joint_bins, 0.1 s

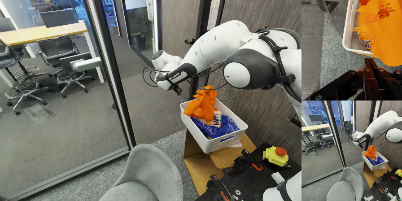R joints 12 42 -9 -86 -22 123 -70, 700 -31 306, -3 -42 -91, -100 5 0, 0. Camera 83 463 933, 69 -31 -65, -48 -87 -8

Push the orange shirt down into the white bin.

128 138 128 135 127 130 133 0
